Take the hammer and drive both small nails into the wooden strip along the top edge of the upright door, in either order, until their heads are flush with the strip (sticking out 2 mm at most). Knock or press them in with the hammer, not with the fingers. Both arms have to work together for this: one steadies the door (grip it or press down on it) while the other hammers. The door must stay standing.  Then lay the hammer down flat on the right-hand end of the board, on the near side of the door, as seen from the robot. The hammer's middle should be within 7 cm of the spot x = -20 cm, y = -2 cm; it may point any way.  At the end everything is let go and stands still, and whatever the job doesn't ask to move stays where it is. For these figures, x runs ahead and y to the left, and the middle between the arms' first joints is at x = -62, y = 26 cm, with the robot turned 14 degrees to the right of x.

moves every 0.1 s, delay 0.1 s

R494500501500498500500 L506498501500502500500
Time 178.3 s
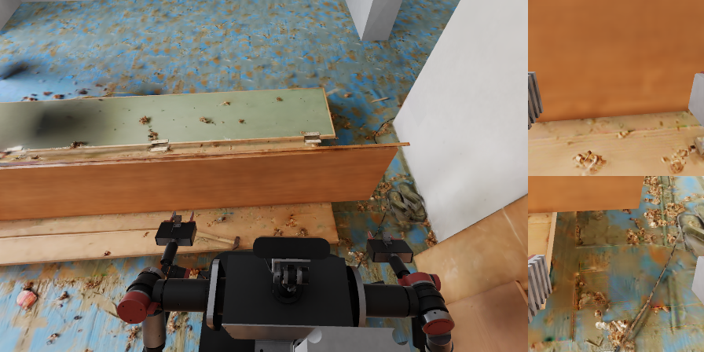C556 R616792372505560579600497496070e625775249 L412793399502538593600501497070e406780260

R489501502499496499500 L509496502500505501500
R478502504498492499500 L519492503499510502500
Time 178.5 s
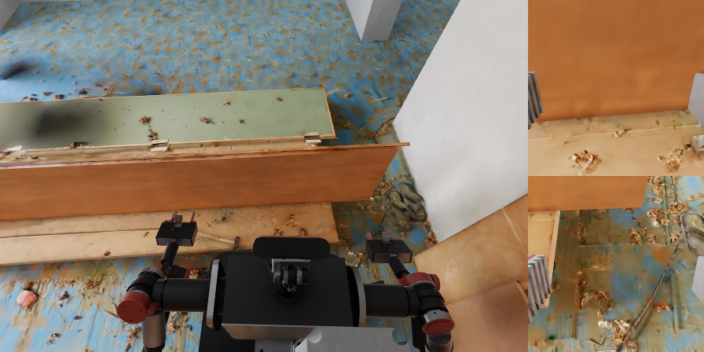C556 R614792373503561579600497499070e625776250 L414793399506538592600500494070e403780261

R468502506498489499500 L528489504499513503500
R457503508498485498500 L539485506499517502500
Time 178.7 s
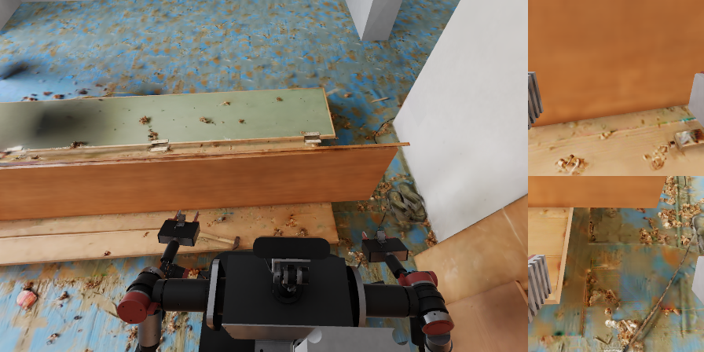C556 R604793374495563578599495510070e626779256 L424790399518539590598501480070e394780266

R449504509497482498500 L547481508498521502500
R445504510496481497500 L545473508499524503500e433488558
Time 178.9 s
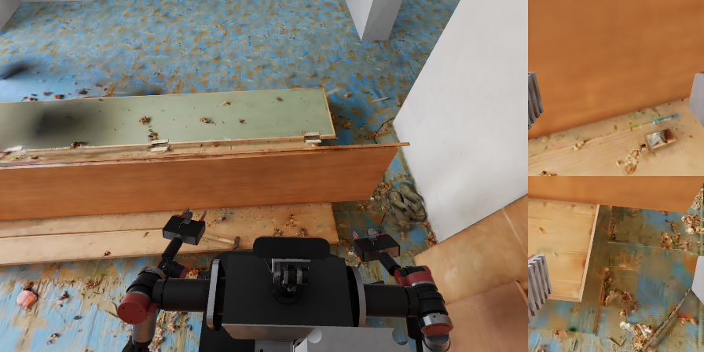C556 R596794376487564575598494521070e626781263 L432787400529541587595501468070e385780273

R442503511496480497500 L542468508499525503500e429477569
R441503511497480498500 L534460508499524504500
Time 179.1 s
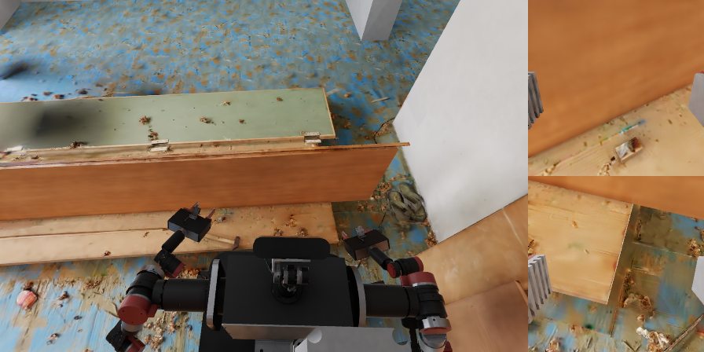C556 R584795378478568570593493536070e624785273 L442780401545542579587501450070e372775288

R441503511497480498500 L526453508500523503500
R441503511496480497500 L518446508500523503500
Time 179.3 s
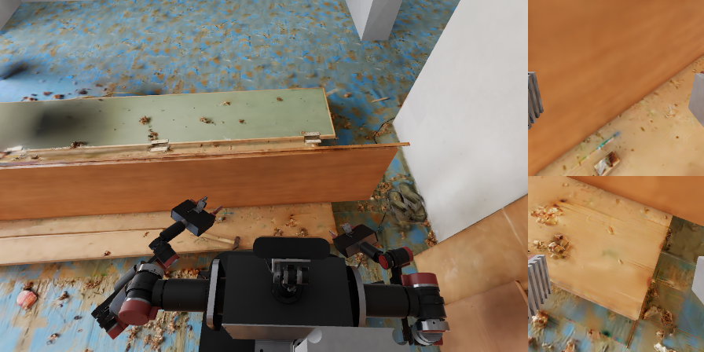C556 R568797382467571562584492553070e619788288 L451768402561544565573501431070e355759309

R441503511496480497500 L513441507499523503500e443391563
R441503509497480498500 L510438507500523503500e461384550
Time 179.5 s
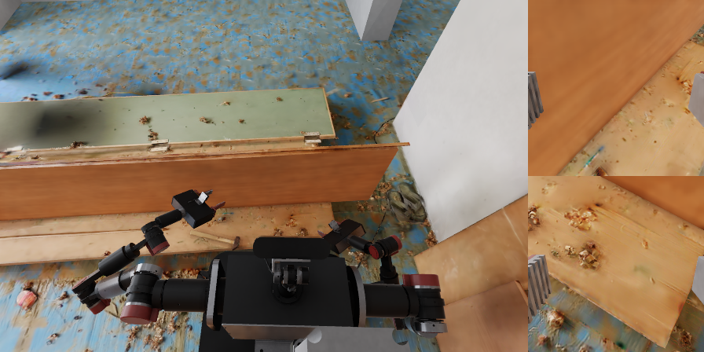C556 R558798384461573556577493563070e616789296 L454758403570545556562500422070e348744318

R442503508497481498500 L508437509500522503500
R441505505497482498500 L509435510499522502500e507458542
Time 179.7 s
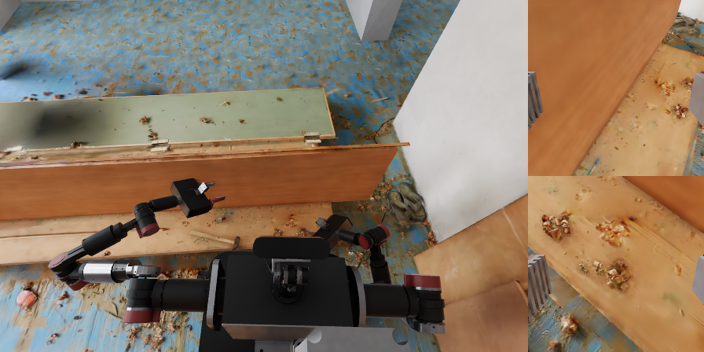C556 R542800386453576546565494576070e609788308 L455746405577548541547501412070e344725330

R441507501497484498500 L514427508499525500500e522482553
R442508497497486498500 L516431513499524499500e533493560
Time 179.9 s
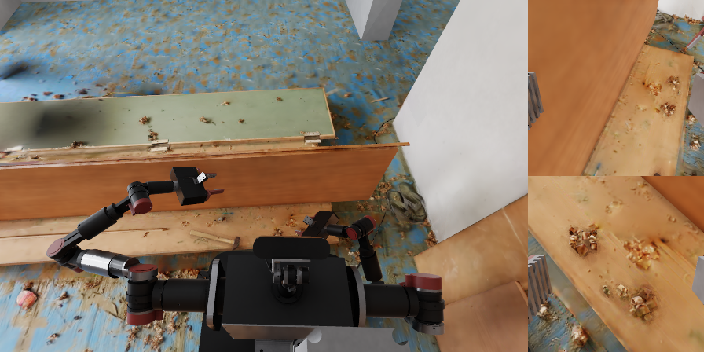C556 R529802386450578538555495583070e602787314 L458732407583549525529500404070e350722342

R442509494498487498500 L514446520500519500500
R442511492498488499500 L510466529500514501500
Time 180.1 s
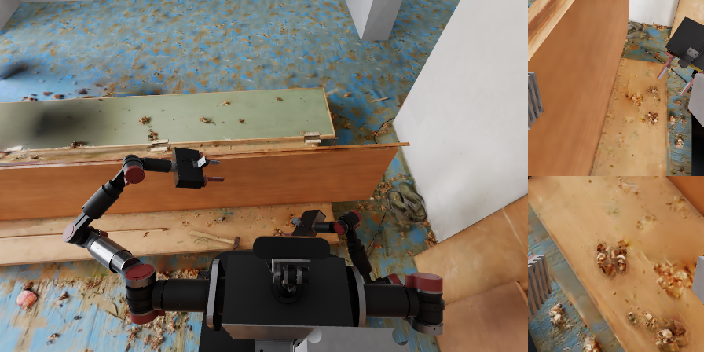C556 R520804385448579533549496587070e597786317 L461724410585549516519499402070e357720350

R442511490498488499500 L508474535500511500500
R443511489498489499500 L505486535500507500500e542496537
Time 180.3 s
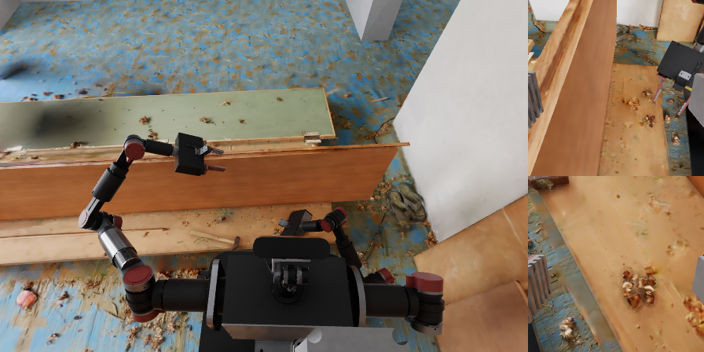C556 R507807383446580526540497591070e590784320 L463719418587549508510499401070e366718360

R443511489498489499500 L504493533501504500500e539500529
R445511490498489498500 L502498525
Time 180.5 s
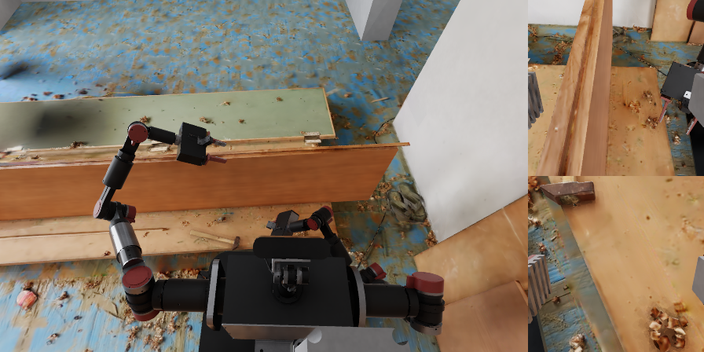C556 R495810381445581520533499594070e583781323 L464719425587549505507498400070e374717366

R447510491498490499500 L501498515500501501500
R456507492499492499500 L499498507
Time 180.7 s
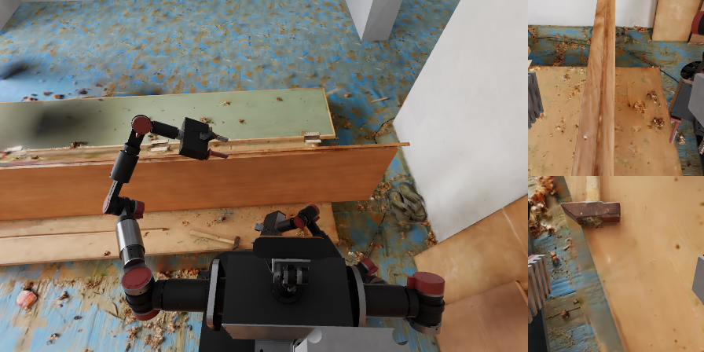C556 R483812380444582515525500597070e576777325 L465718428587549504506498400070e378716368

R465506493499494499500 L498499503e509507504
R476504496499495500500 L498499502e509510504
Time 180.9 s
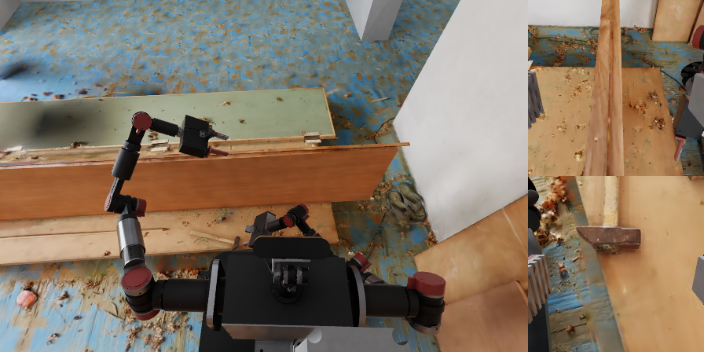C556 R476814378444582512521500598070e571774327 L465718429587550504506499400070e380717369

R485503497499497500500
R493501499 L498499501
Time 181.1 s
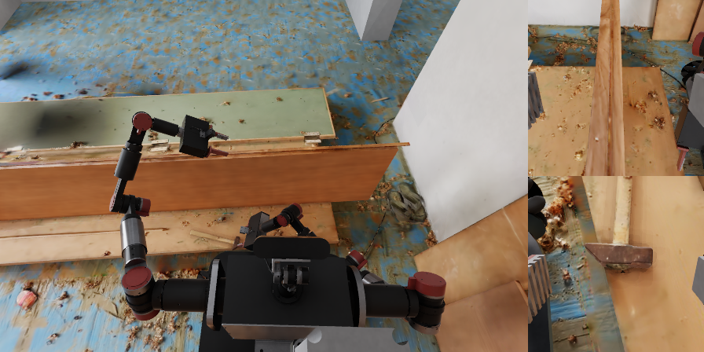C556 R472815378444582510518501598070e568772328 L465718429587550504505499400070e381718370

L497500501
hold
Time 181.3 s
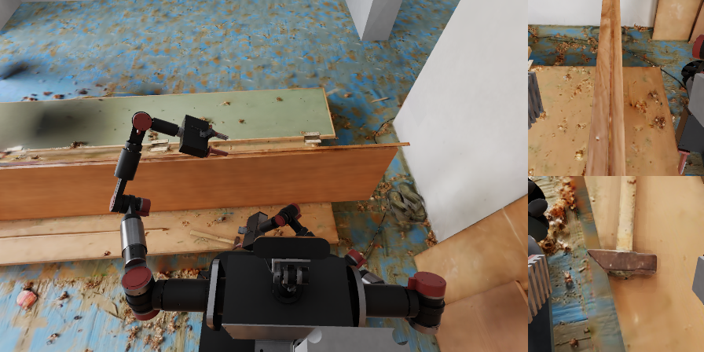C556 R472815377444582510518501598070e567772328 L465718429587550504506499400070e381718370

hold
R497503501 L500503500
R495507501 L501507501500500502500
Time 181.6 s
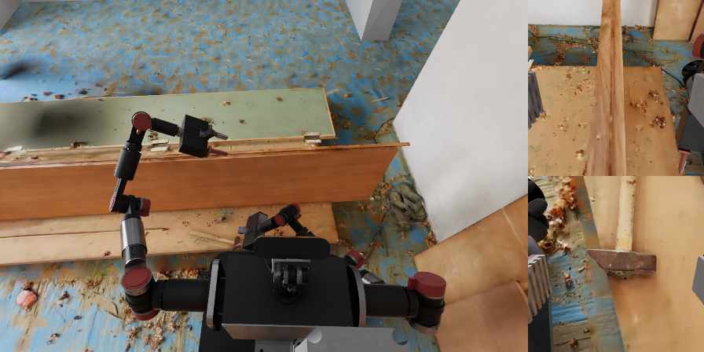C556 R471815378444582510518501598070e567771328 L465718429587550504505499400070e381718370

R490515502500502500486 L502515502500500504493
R485522504500503500486 L503521502500500505493e510511503
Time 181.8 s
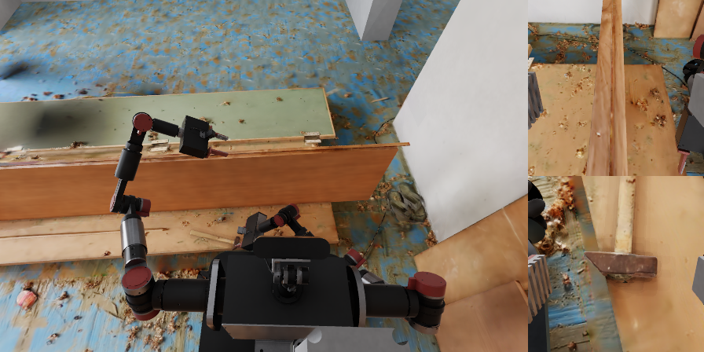C556 R469818379444582510520501598063e566771328 L465721430585552505506499400067e382719370

R483525504500502500483 L504525502499500506492e512513504
R482526505500502500487 L505527503499499507494
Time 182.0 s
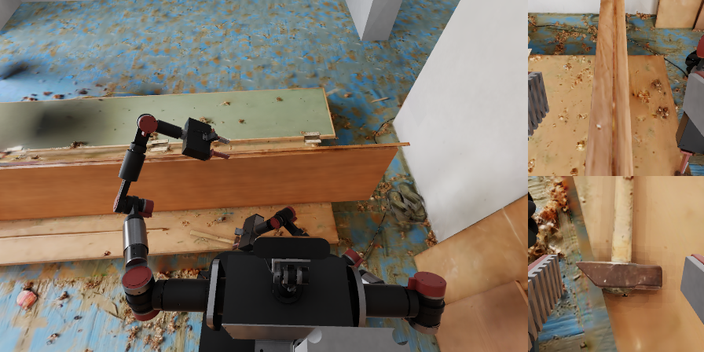C556 R466824379444582511521501598052e563769328 L466726430583556504506499400062e384721370

R484522504500502500489 L504525503500499507492
R486519503500502500493 L504523502500500506494
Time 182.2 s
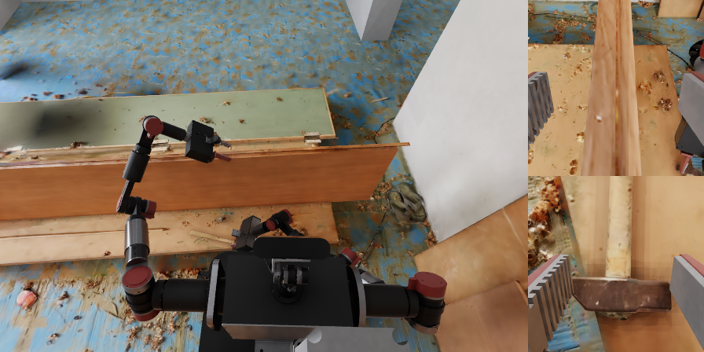C556 R462831381444582513523501597044e560766328 L467733431579561505506500400056e385723371

R489515502 L502516501499500504495e510510503
R491511502 L501510501e510510502
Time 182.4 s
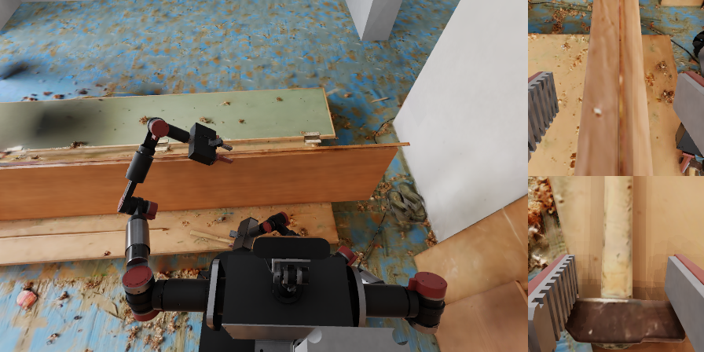C556 R460833381445582513524501597043e558764329 L467736431577564504506499400054e387724371

R494507501 L501506501
R496504501
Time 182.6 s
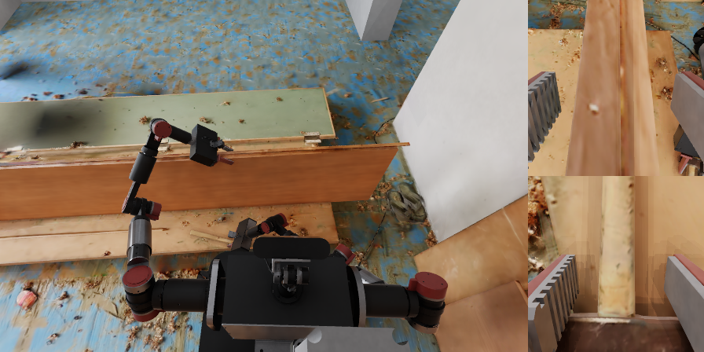C556 R459835381445582513524501597042e556763329 L468737431577564504506499400053e388725372

R498502501500500500460 L500500500500500501460
R499500500500500500460 L500500500500500501460
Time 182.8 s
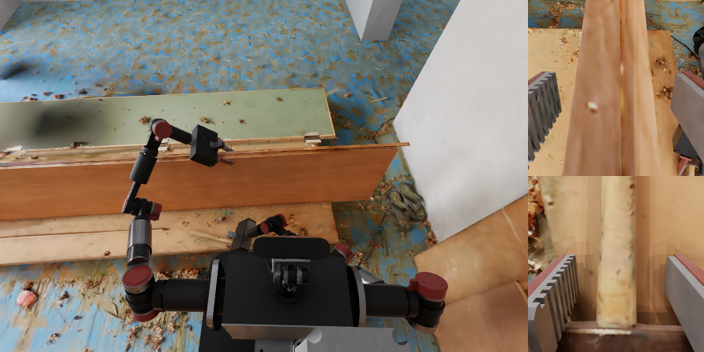C556 R458836382445582513524501597026e555762330 L468737431577564504506499400036e388725372

R500500500500500500469 L500500500500500500460
R500499500500500500481 L499500500500500500470
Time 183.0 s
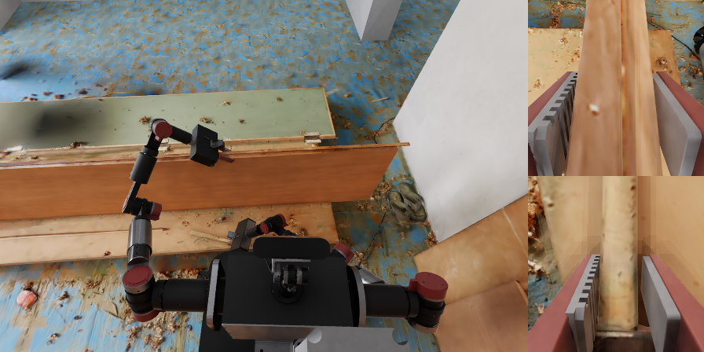C556 R458836382444582513524501597016e555762330 L468737431577564504506499400027e388725372

R500499500500500500485 L499500500500500500474
R500500500500500500485 L500500500500500500474
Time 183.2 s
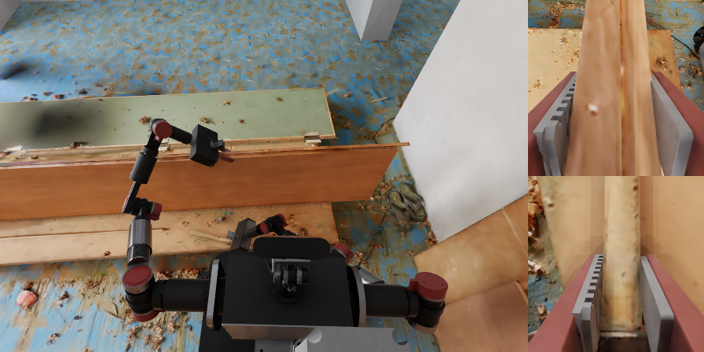C556 R458835382445582513524501597016e555762330 L468737431577564504506499400027e388725372

R500500500500500500485 L500500500500500500474
hold
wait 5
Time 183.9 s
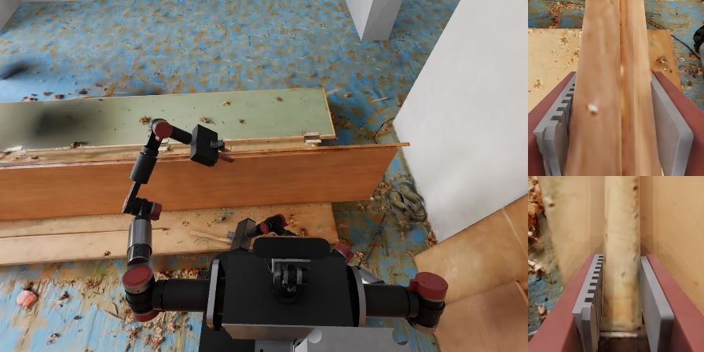C556 R458835382445582513524501597016e555762330 L468738431577564504506499400027e388725372

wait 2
R501496500
R501491500
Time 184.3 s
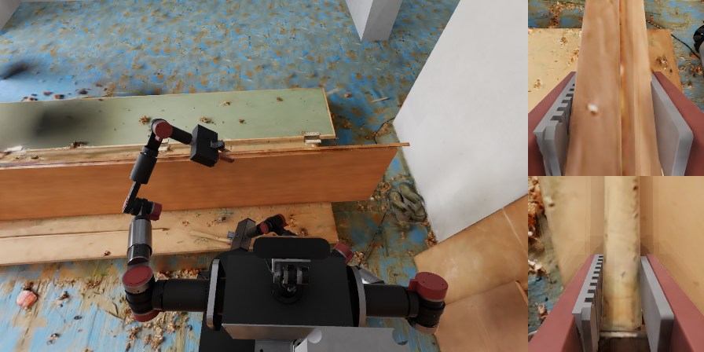C556 R458835381445582513523500597016e556762330 L468738431577564504506499400027e388725372

R505483499501501500490
R509476499502502501490
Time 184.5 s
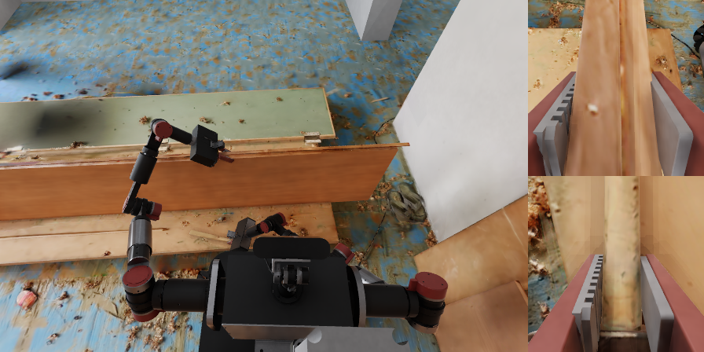C556 R458830382444582514524500597016e557764329 L468738431577564504506499400027e388725372

R517467497505504503490
R524460497507506503490
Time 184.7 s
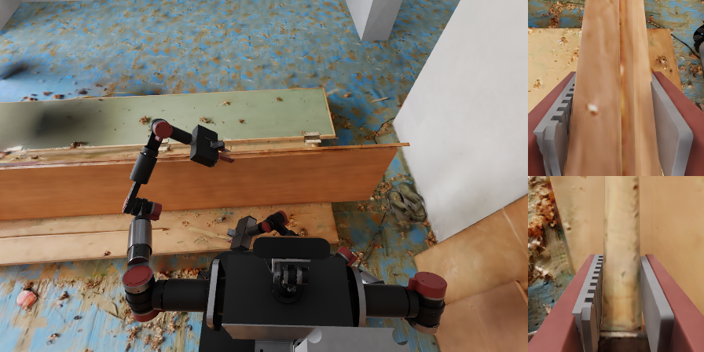C556 R461822381442580519527497596016e561769325 L468738431577564504506499400027e388725372

R532458495507508504490
R537455494508510506490
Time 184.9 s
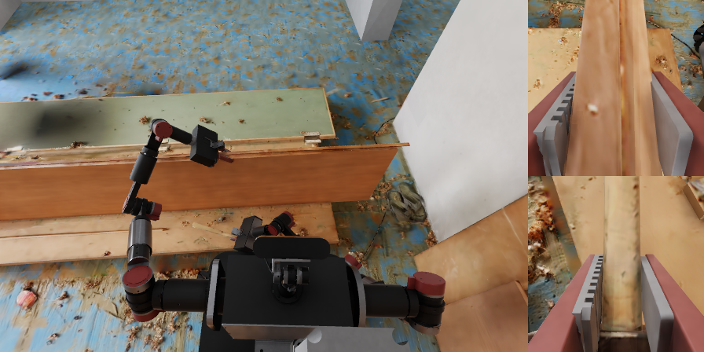C556 R468812380441577527533492594016e567775320 L468738431577564504506499400027e388725372

R541456494508512507490
R543457494508512507490e527519478
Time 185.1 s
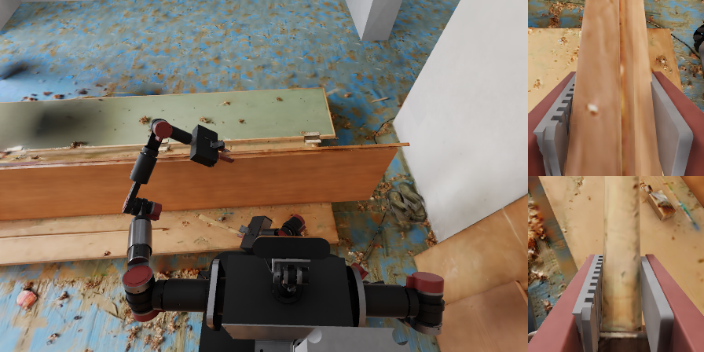C556 R477803378441572537542488590016e573780315 L468738431577564504506499400027e388725372

R543456495506512507490e523514482
R544456497504512508490
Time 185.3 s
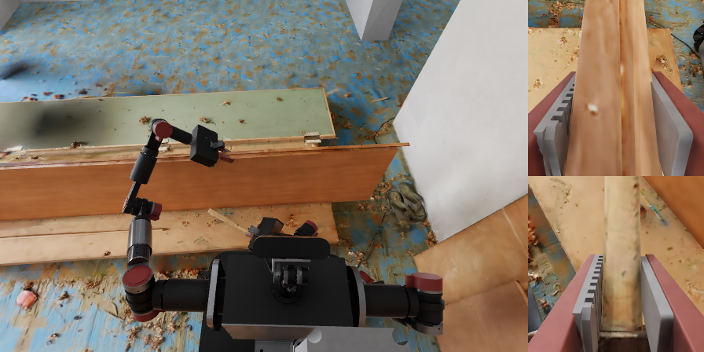C556 R486793377441567546551486585016e577784310 L468738431577564504506499400027e388725372

R545457499502513509490
R545457501501513509490
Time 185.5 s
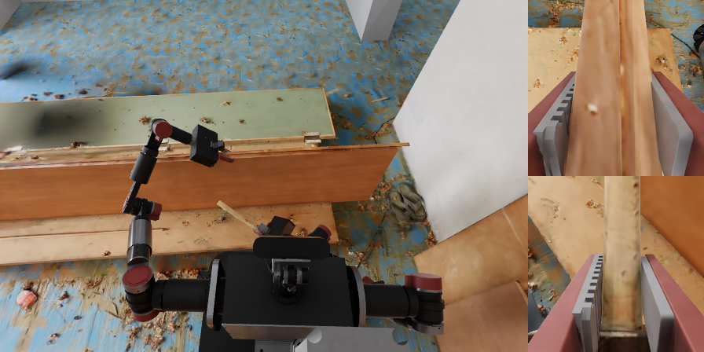C556 R498780376442560554562490578016e580786306 L468738431576564504506499400027e388725372

R545456503501513511490
R545457505500514512490
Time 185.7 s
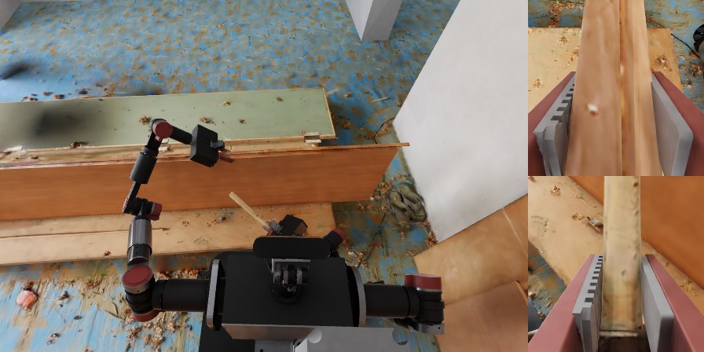C556 R506773376442556559568493573016e581786304 L468738431576564504506499400027e388725372

R545459508498514513490
R546459510498514515490
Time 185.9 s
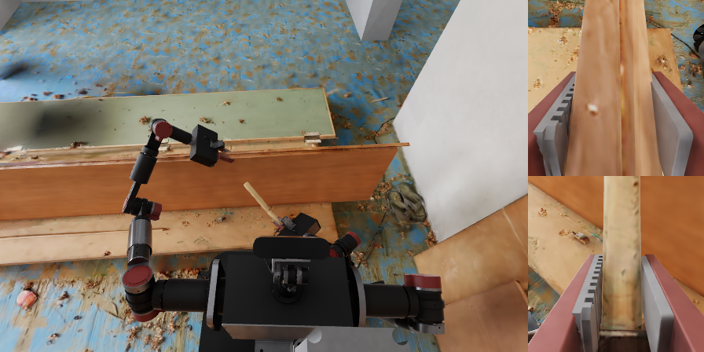C556 R519762379445550567578503563016e581786302 L468738431576564504506499400027e388725372

R546460513497514516490
R546461516496514517490
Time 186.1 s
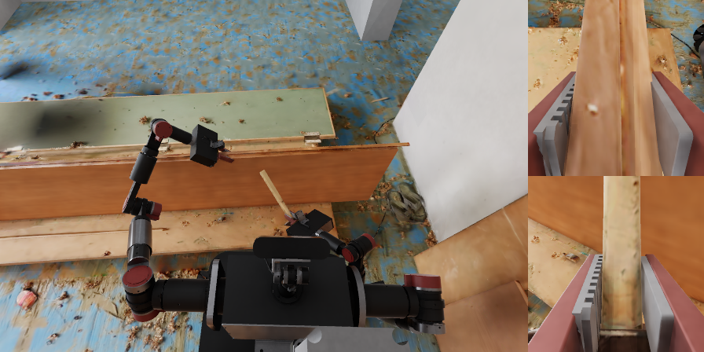C556 R527755380446546570582512556016e579785304 L468738431576564504506499400027e388725372

R545461520496514519490
R545463523496513520490
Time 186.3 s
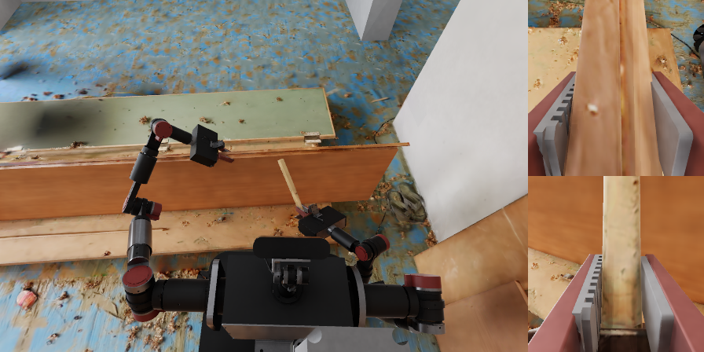C556 R539745386448539576585529543016e576783308 L468738431576564504506499400027e388725372

R545465527495513521490
R544466529494513522490
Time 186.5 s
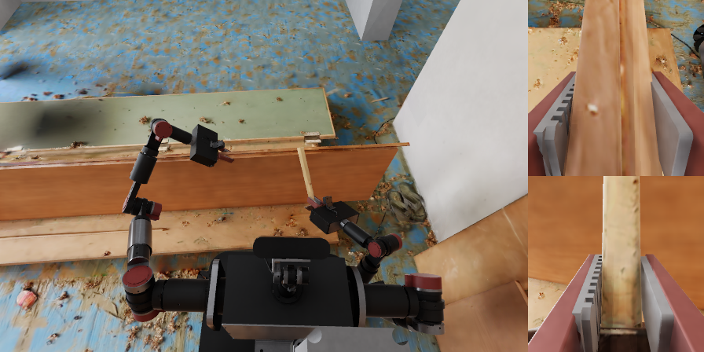C556 R550738392450534580583545533016e573779315 L468737431576564504506499400027e388725372

R544467532494512524490
R544470534494511525490
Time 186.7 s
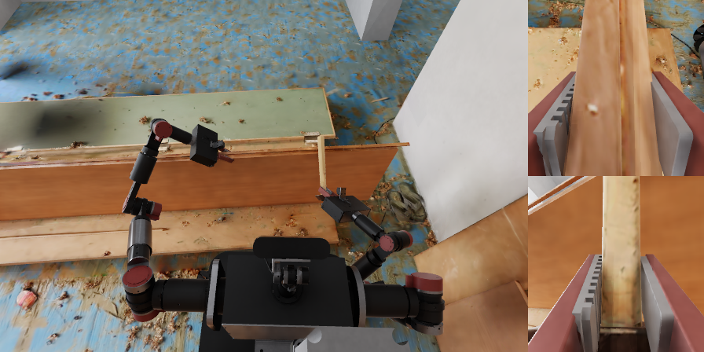C556 R557732397452529583578557526016e571776322 L468737431576564504506499400027e388725372

R544473537494511525490
R543474538494511526490
